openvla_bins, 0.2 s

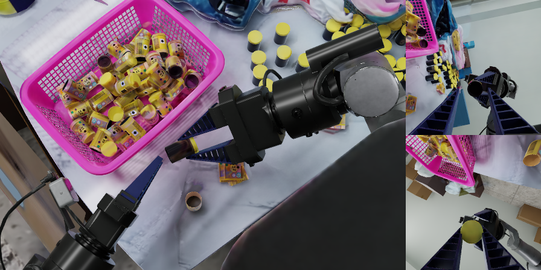R -23 18 714, -85 29 44, 40 89 20, 30. L -73 45 708, 54 -82 19, 9 -17 -98, 48. Camera 899, 0 -33 -94

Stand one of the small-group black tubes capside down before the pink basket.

128 129 129 129 129 128 47 129 128 128 128 129 128 117
